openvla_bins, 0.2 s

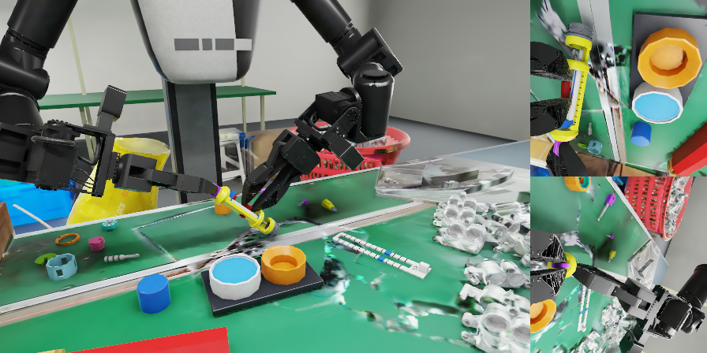R -102 23 608, 82 20 54, 56 -4 -83, 6. L -30 55 647, -66 75 7, -63 -50 -59, 21. Camera 366, -2 -94 -34

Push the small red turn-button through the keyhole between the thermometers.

128 128 128 128 128 128 0 129 128 126 124 136 125 17
